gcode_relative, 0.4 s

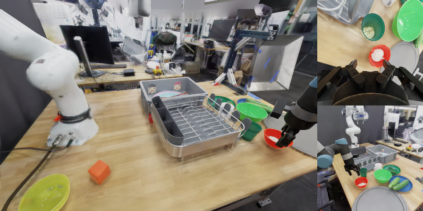R 413 -29 98, 14 -24 -96, 47 -84 28, 85. Camera 196 577 500, 80 -24 -55, -28 -96 1

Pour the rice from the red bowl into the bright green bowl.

G91 G1 X-0.3 Y0.3 Z0.3
